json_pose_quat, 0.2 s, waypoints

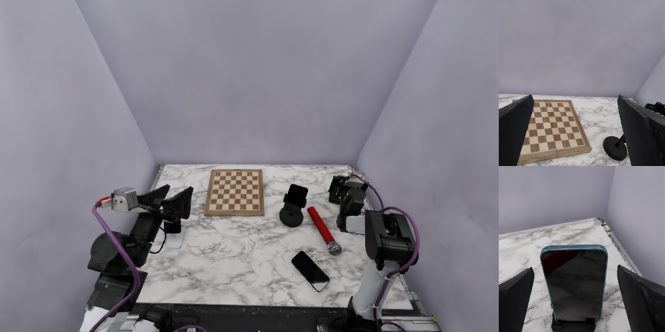R 523 -415 151, 95 -31 1, -31 -95 5, 86. L 266 226 433, 92 -24 31, -34 -88 33, 87. Camera -87 21 884, 70 0 -71, 0 -100 -1
{"right": {"position": [0.523, -0.415, 0.151], "rotation": [0.130, 0.697, -0.091, 0.699], "gripper": 0.086}, "left": {"position": [0.266, 0.226, 0.433], "rotation": [0.245, 0.587, 0.030, 0.771], "gripper": 0.087}}

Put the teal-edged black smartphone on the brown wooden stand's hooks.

{"right": {"position": [0.535, -0.420, 0.145], "rotation": [0.134, 0.697, -0.095, 0.698], "gripper": 0.087}}
